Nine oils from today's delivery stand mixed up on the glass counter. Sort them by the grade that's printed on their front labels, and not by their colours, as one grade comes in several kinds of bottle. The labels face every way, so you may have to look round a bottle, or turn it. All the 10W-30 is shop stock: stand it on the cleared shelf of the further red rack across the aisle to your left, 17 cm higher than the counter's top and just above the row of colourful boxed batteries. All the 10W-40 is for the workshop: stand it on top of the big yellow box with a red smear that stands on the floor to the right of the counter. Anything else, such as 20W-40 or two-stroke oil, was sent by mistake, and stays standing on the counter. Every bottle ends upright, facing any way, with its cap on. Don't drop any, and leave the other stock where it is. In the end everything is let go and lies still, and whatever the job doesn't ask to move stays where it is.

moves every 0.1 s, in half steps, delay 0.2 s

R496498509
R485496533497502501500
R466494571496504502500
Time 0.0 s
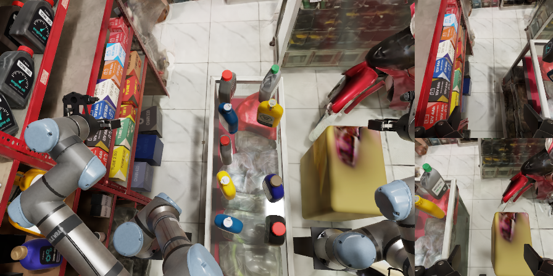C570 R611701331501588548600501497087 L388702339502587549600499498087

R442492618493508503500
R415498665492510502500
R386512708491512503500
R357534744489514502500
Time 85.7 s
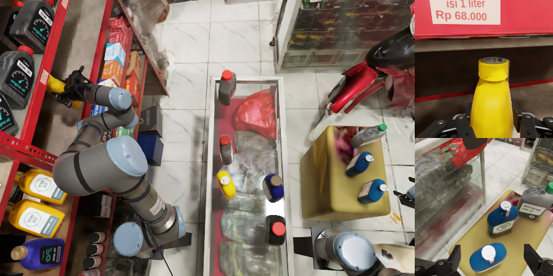C570 R665796300461577551579500561087 L321716385405514529529501596054

L458506513
L462508510
L464516510501500498490
L470524509
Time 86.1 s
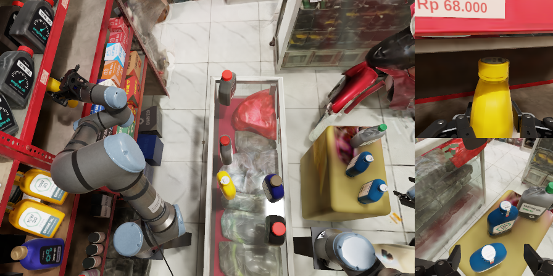C570 R665796300461577551579500561087 L316717386405514529529501596054

L476526508
L479530505
L481532504501500498490
L481532504
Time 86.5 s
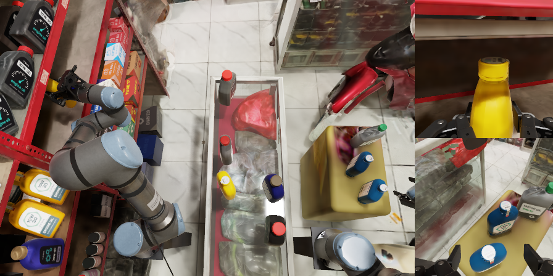C570 R665796300461577551579500561087 L313720387405515529529501596054

L486526503
L486526503
L487524501499500497490
L487524501
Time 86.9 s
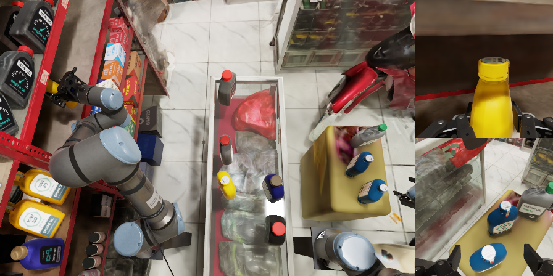C570 R665796300461577551579500561087 L311723388406515529529500596054

L487524501
L489522502
L490520500
L492518502
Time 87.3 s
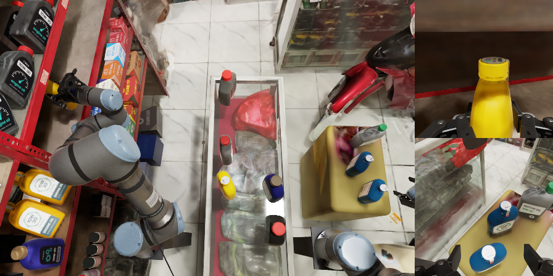C570 R665796300461577551579500561087 L310726388406516529530500596054

L492516502
L493516500
L493514500
L493512500
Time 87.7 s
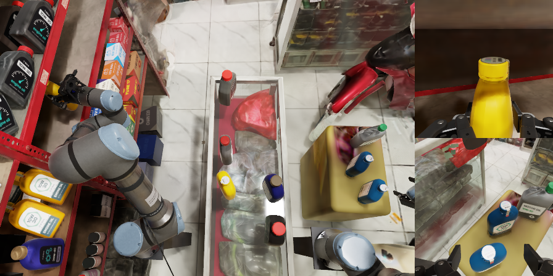C570 R665796300461577551579500561087 L309728388406517529530500596054

L493512500
L493510500499500497490
L493510500
L496508499
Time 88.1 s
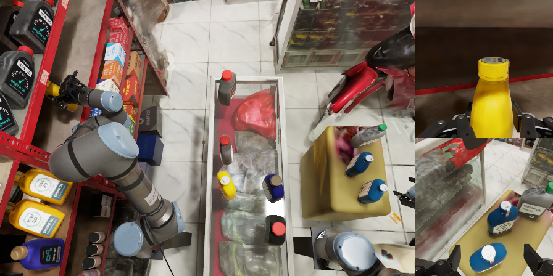C570 R665796300461577551579500561087 L309730388406517529530500596054

L496508499
L497506498
L497506498
L497508498
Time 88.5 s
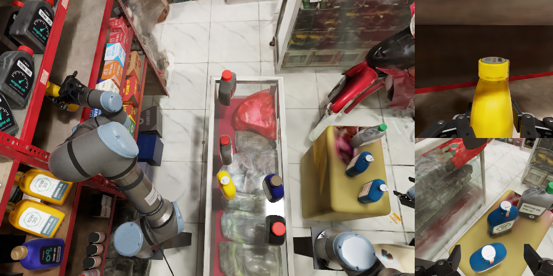C570 R665796300461577551579500561087 L308731389406518529530500595054

L498508499
L497508501
L497508501
L497508501
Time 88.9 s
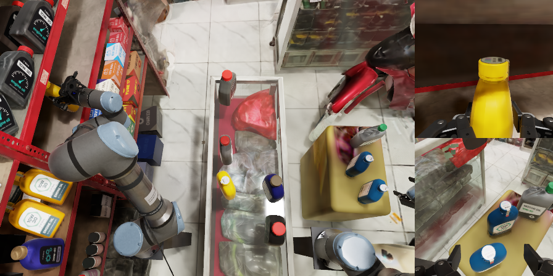C570 R665796300461577551579500561087 L308732388406518529530500595054

L498506499
L498504499
hold
hold
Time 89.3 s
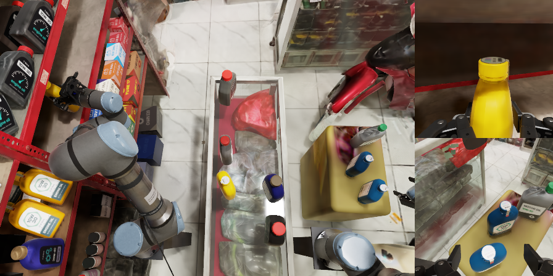C570 R665796300461577551579500561087 L308733389406518529530500595054

hold
hold
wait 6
L500502500500500500533
L500502500500500500533
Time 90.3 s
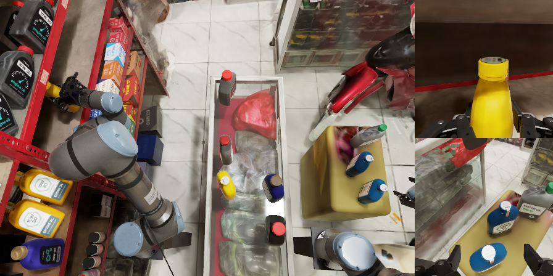C570 R665796300461577551579500561087 L308733388406518529530500596054

L500502500500500500533
L503502499500500500533
L514500497500500500533
L524496492500500500518
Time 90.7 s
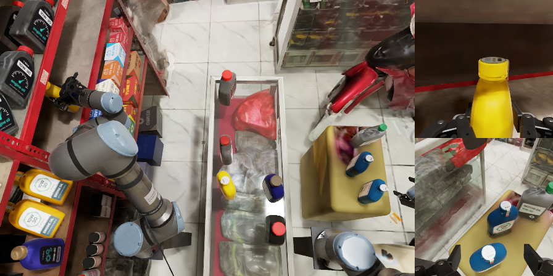C570 R665796300461577551579500561087 L308733388406518529529500596069

L523496494
L532488492
L534482492
L538478490
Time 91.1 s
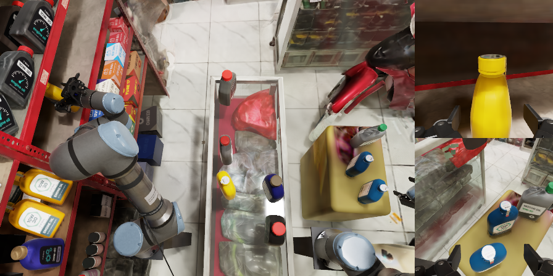C570 R665796300461577551579500561087 L310733388406518529529500596087

L541474489
L544474489
L538476490
L567456480
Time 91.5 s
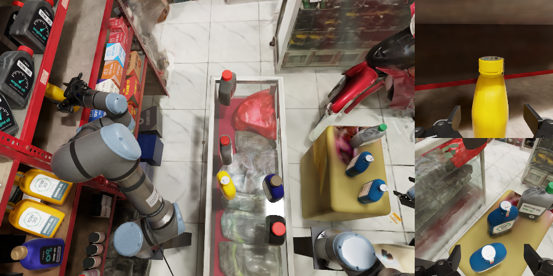C570 R665796300461577551579500561087 L314731386406518529529500596087

L594436472
L619418470500508500500
L636406471500518500500
L633408481500534500500
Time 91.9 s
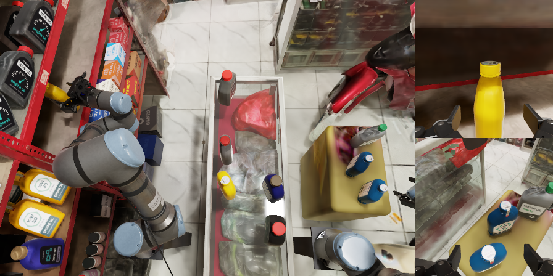C570 R665796300461577551579500561087 L321727384406518529529500596087

L625414493498546499500
L616420503498554499500
L610426509498560499500
L593438509498554499500
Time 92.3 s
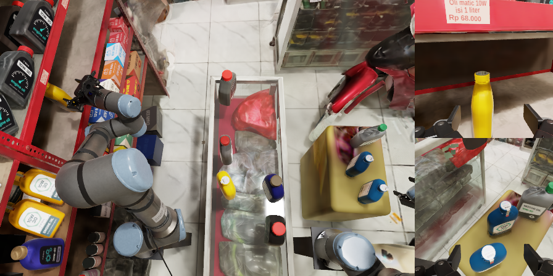C570 R665796300461577551579500561087 L338716382411518542543500590087

L578448509500546500500
L552464506500532500500
L532476502500520500500
L519486501500510500500
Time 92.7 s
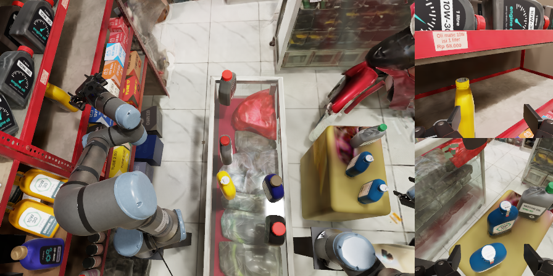C570 R665796300461577551579500561087 L348710383421519558559500580087

L510490500
L506494499
L503494499
L503496499
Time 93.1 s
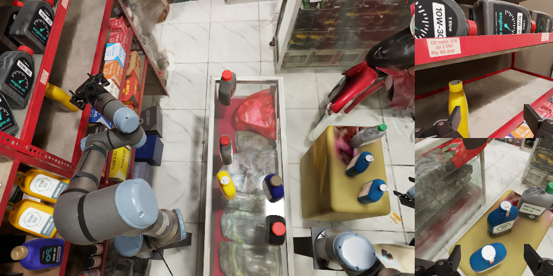C570 R665796300461577551579500561087 L351708384425519563564500577087

hold
hold
hold
L520516516498508499500
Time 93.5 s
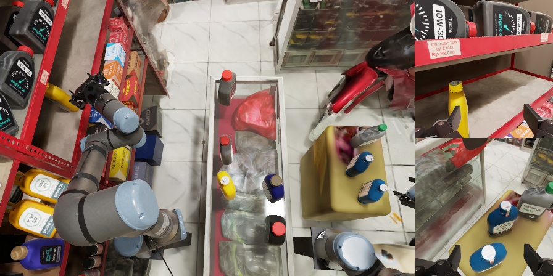C570 R665796300461577551579500561087 L351707384425519563564500576087

L581562555497526498500
L675628599492554494500
L665622592493550496500
L754676606489574495500
L703638574491558496500
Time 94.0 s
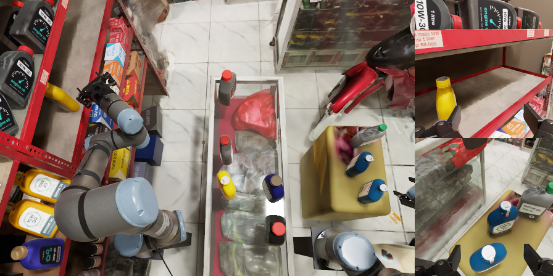C570 R665796300461577551579500561087 L363715391434521572574501567087

L787684568489580495500
L727644542491562496500
L672608527492548497500
L732638507491562496500
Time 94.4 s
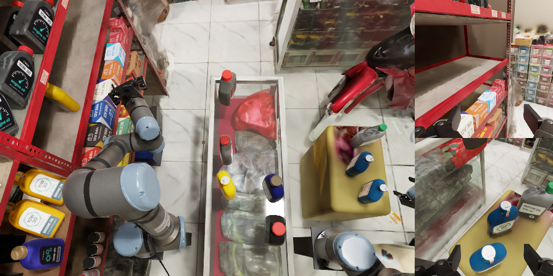C570 R665796300461577551579500561087 L391734401457525587590502544087

L680608498492548497500
L750644476491566496500
L697614473492552497500
L719624455492558497500
